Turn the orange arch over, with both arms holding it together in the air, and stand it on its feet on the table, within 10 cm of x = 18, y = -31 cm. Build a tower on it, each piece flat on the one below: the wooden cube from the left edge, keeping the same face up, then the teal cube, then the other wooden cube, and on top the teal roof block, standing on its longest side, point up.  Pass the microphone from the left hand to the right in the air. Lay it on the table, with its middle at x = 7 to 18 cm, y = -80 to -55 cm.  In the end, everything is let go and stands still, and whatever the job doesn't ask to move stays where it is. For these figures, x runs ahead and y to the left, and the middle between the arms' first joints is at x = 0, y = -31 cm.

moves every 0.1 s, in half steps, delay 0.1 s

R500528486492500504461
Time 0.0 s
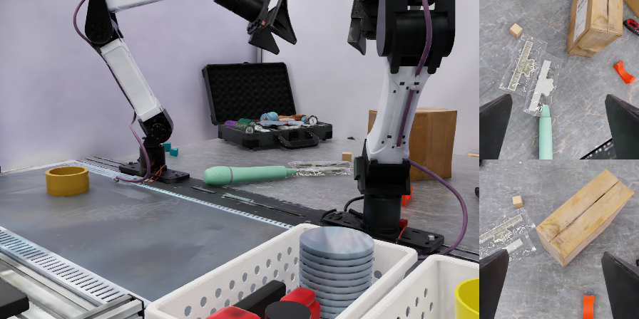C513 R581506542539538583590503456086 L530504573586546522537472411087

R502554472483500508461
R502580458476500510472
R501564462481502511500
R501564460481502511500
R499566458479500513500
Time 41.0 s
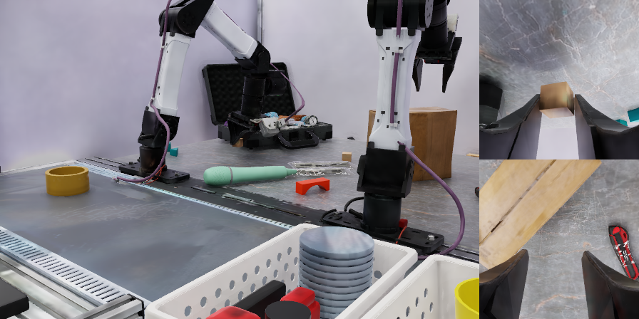C513 R609527548528582550587500451049 L500575621488599509425497434029

L548472443502506494490
L548472443502506494490
L551470443502504494490
L561468430503506492490
L557468444503506492490
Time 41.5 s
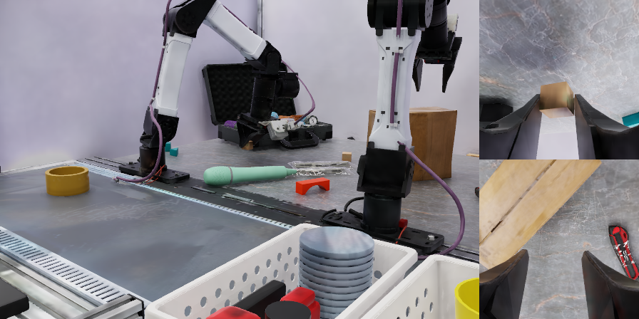C513 R609527548528582550587500451049 L508574609488599511419497441029

L555472443503506492490
L550476440501504496490
L558478428499506494490
L549480439499506494490
L545482436498506496490
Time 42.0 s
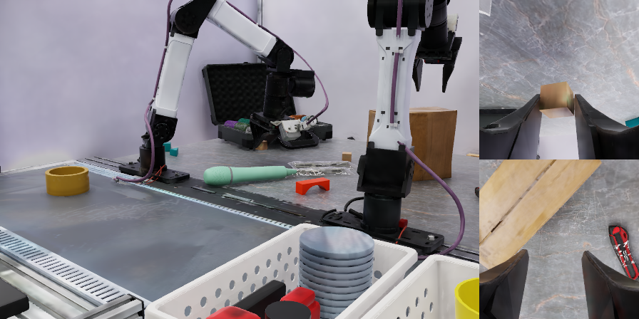C513 R609527548528582550587500451049 L518572596491599513414499450029

L545480434498504496490
L554480420498508496490
L546482432498506496490
L541482429498506496490
L538480426498504496490
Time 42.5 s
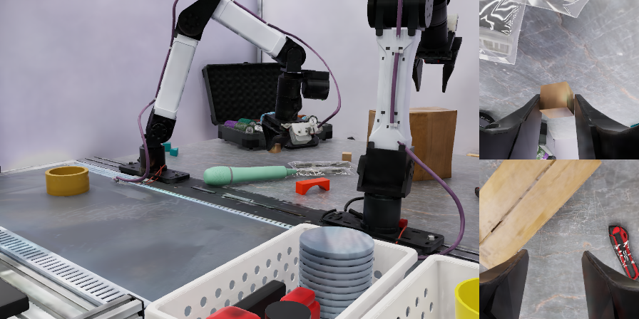C513 R609527548528582550587500451049 L524572585492599514410499457029

L545480415498508496490
L539480428498506496490
L536482425497506498490
L532482425497506498490
L538480412497508498490
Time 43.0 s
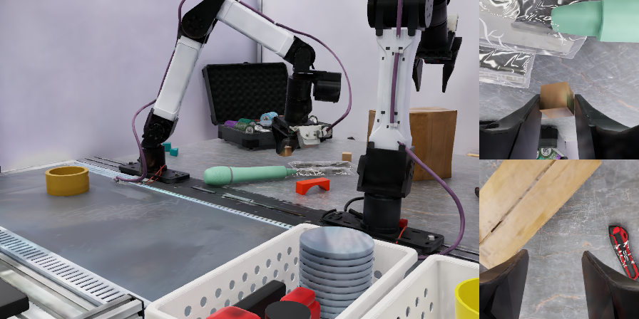C513 R609527548528582550587500451049 L530571573493599515407499463029

L529482425497506498490
L526480419497508498490
L523480419497506498490
L528478408497508498490
L523482424497506498490
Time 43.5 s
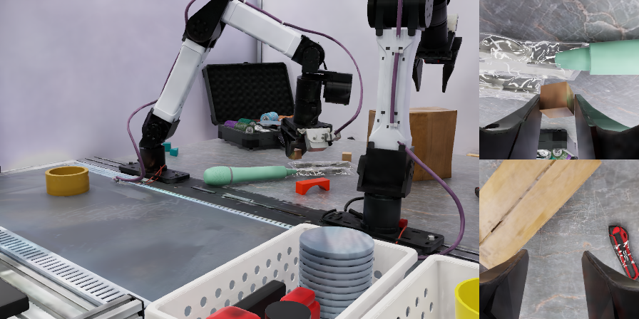C513 R609527548528582550587500451049 L536570560495599515404500472029

L518482420496508499490
L514482418496508499490
L519480411496508499490
L515482424496506499490
L509482426496506499490
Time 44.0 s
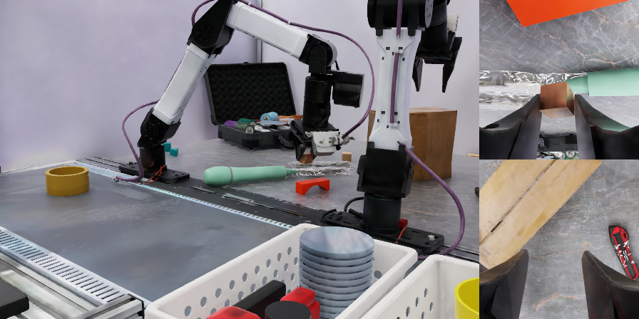C513 R609527548528582550587500451049 L540570545497599516402500481029

L503482439497504501490
L505480443496504499490
L503482449
L501484452496502499490
L500484457
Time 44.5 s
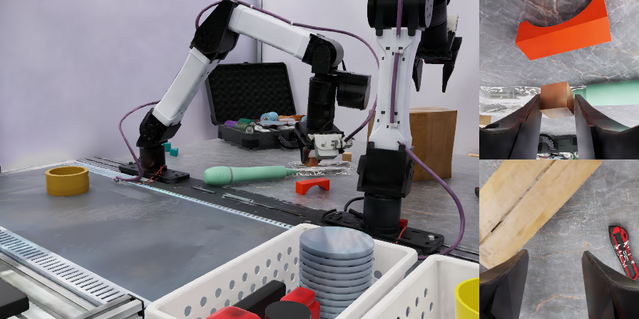C513 R609527548528582550587500451049 L541569538497599516401500485029

L502484461496500499490
L501484462
L501484462496500499490
L500484461496502499490
L500486468
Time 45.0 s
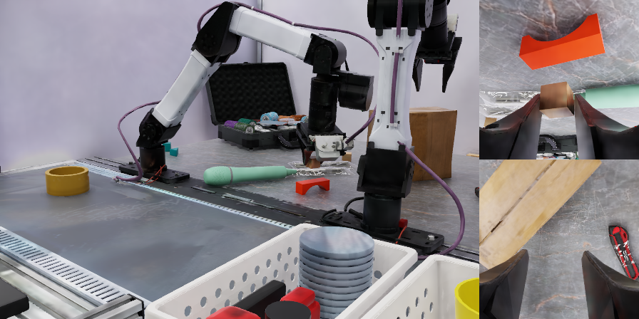C513 R609527548528582550587500451049 L542569534497599516401500487029

L498486474
L499486480
L499486480
L501486481494498498490
L500488483
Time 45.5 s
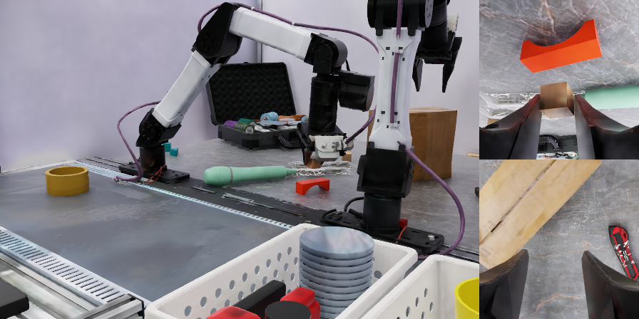C513 R609527548528582550587500451049 L542568532498599516401500488029

L498492489
L497496493
L499496497
hold
hold
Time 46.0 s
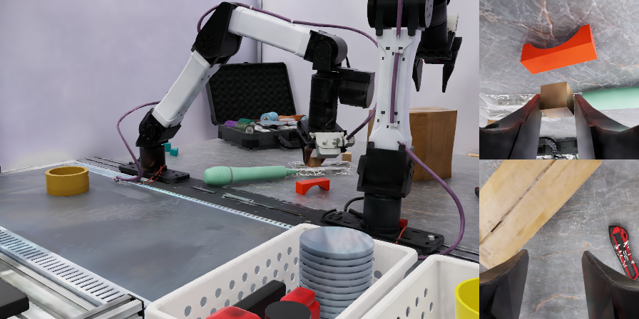C513 R609527548528582550587500451049 L541568531497599514401499487029

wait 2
L503512499501496498490
L501522498503492499490
L501530498503492499490
L503536499503492499490
L503538499503492499490
L502538501503492499490
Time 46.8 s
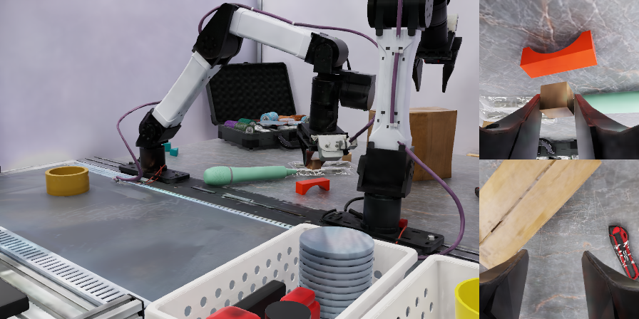C513 R609527548528582550587500451049 L542569530498599514401500483029

L498540503503492502490
L497542505505494503490
L494540506505494503490
L493534507505496503490
L493528507
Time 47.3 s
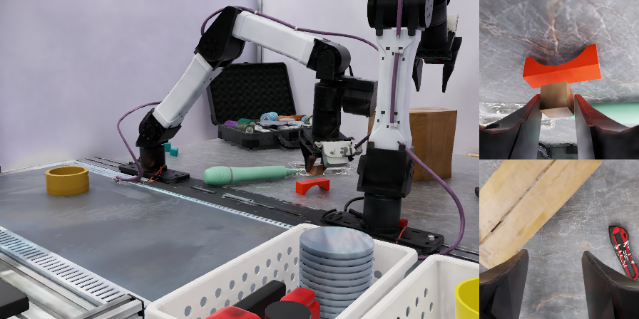C513 R609527548528582550587500451049 L542572529498599514402501479029

L493524507
L492524509
L492524509505500503490
L493520507
L497512505
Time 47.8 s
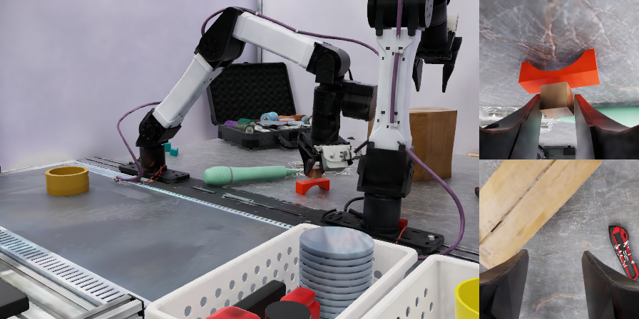C513 R609527548528582550587500451049 L541575530496599515402499479029

L501504503
hold
hold
hold
hold
